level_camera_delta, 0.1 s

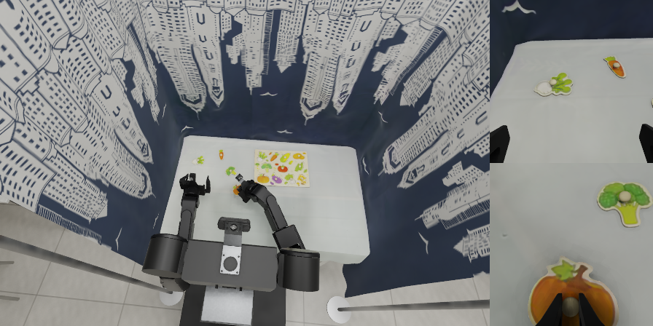R -10 1254 550, -54 72 44, 64 1 76, 12. L -218 1206 594, 8 33 94, 100 1 -9, 99. Camera 1294, 1 87 49, 100 -1 0

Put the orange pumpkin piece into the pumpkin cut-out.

R529493520501520500488
